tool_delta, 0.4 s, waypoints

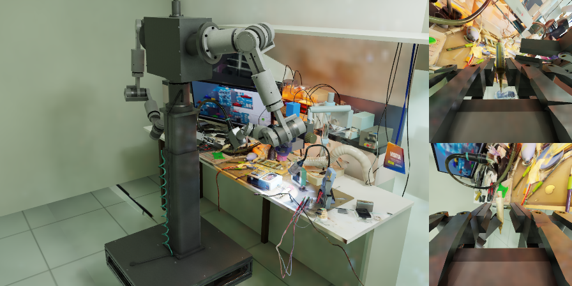R 77 716 1933, -23 53 82, 46 80 -39, 33. L 23 738 1954, 89 43 15, 40 -57 -71, 17. Base. Camera 907, 0 34 94, 100 0 0

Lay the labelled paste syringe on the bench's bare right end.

R505499543500499501502 L500500500500500500493 B500500500
